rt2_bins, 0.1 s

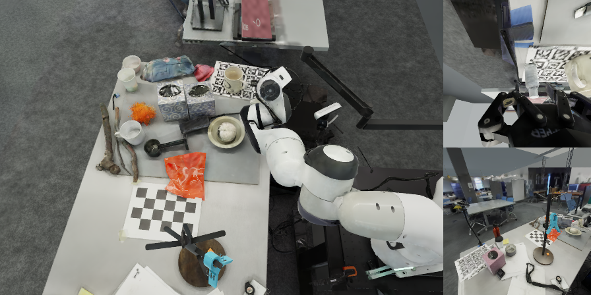R 396 -675 93, -11 -69 -72, 99 -13 -2, 61. Camera 571 160 1085, 1 -46 -89, -100 -4 1

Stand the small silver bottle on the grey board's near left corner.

0 128 123 124 127 128 129 74
